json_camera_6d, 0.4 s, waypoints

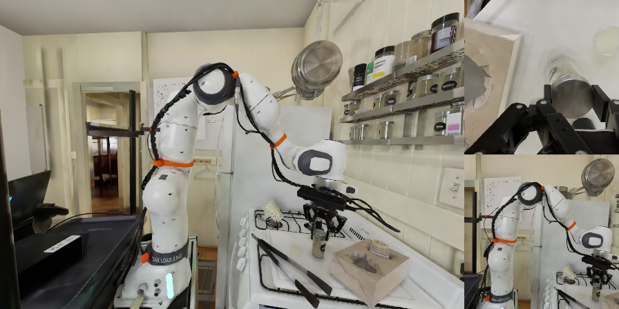R 328 297 553, -7 99 10, -65 -13 75, 44. Camera 483, 5 -100 -8
{"arm": {"position": [0.328, 0.297, 0.553], "rotation": [-0.758, 0.012, -0.653, -0.649, -0.125, 0.751], "gripper": 0.044}}

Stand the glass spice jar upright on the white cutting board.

{"arm": {"position": [0.330, 0.301, 0.554], "rotation": [-0.763, 0.017, -0.646, -0.644, -0.097, 0.759], "gripper": 0.004}}
